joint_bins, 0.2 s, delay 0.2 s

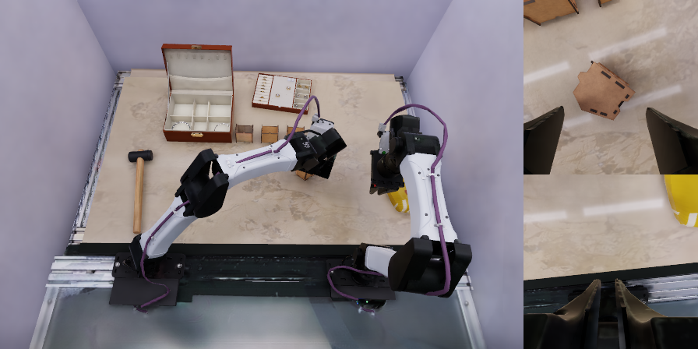R joints -6 68 64 -71 0 -1, 198 -323 159, 23 -3 -97, -9 -100 1, 15. L joints -62 134 119 -46 -27 -36, 312 -149 85, 60 -16 -79, -30 -95 -3, 86. Camera -193 -7 960, 47 0 -88, 3 -100 2

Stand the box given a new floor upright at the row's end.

128 128 128 128 128 128 46 128 131 128 130 127 128 253
